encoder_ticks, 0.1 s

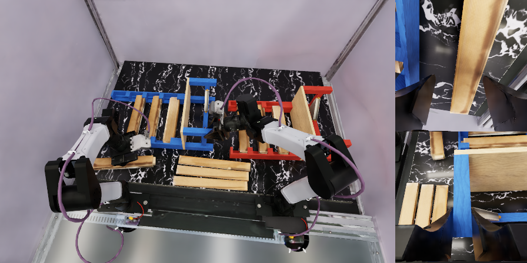R joints 32 83 46 3 -52 -27, 246 -16 144, 4 93 -36, 100 -5 -1, 23. L joints 7 71 42 -59 12 84, 179 328 52, 6 -20 -98, -98 -21 -1, 71. Camera -193 -1 899, 51 3 -86, 3 -100 -1
2409,2997,2570,2083,1460,1742,23,2123,2852,2522,1374,2182,3009,71

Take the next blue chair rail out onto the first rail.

2409,2997,2570,2083,1460,1742,0,2106,2937,2646,1362,2147,2821,81
